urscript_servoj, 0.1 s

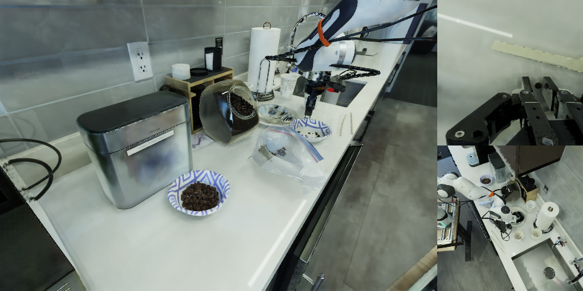R joints 12 35 -28 -103 21 134 -64, 634 -147 13, 0 -1 -100, -61 79 0, 20. Camera 78 559 412, 74 -38 -55, -45 -89 0
servoj([0.2110, 0.6103, -0.4848, -1.7992, 0.3617, 2.3328, -1.1185])
rq_move(196)

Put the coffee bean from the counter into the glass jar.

servoj([0.2072, 0.6086, -0.4768, -1.8154, 0.3731, 2.3510, -1.1306])
rq_move(200)
